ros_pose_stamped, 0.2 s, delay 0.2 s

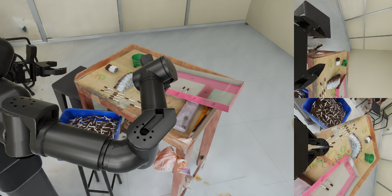R 510 -288 80, 37 45 -81, 80 -60 3, 3. L 473 226 99, 94 -16 -31, -16 -99 3, 94. Camera -141 -671 695, 66 39 -64, 51 -86 0
right_pose: {position: {x: 0.5097, y: -0.2876, z: 0.0805}, orientation: {x: -0.849, y: -0.431, z: -0.279, w: 0.124}}
right_gripper: {position: 0.0033}
left_pose: {position: {x: 0.4725, y: 0.2256, z: 0.0987}, orientation: {x: 0.807, y: -0.055, z: 0.586, w: 0.057}}
left_gripper: {position: 0.0944}

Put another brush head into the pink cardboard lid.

right_pose: {position: {x: 0.5549, y: -0.3066, z: 0.0951}, orientation: {x: -0.889, y: -0.337, z: -0.298, w: 0.084}}
right_gripper: {position: 0.0000}
